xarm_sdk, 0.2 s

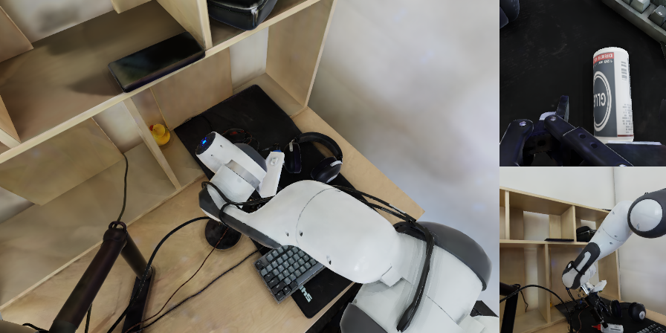R 607 -46 54, -48 -35 -81, -56 83 -3, 88. Camera 441 219 885, 34 -30 -89, -65 -76 1
arm.set_servo_cartesian([607.1, -45.5, 53.9, -178.1, -36.2, -147.4])
arm.set_gripper_position(847)

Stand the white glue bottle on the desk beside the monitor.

arm.set_servo_cartesian([606.4, -40.3, 32.3, -180.0, -37.1, -145.3])
arm.set_gripper_position(848)
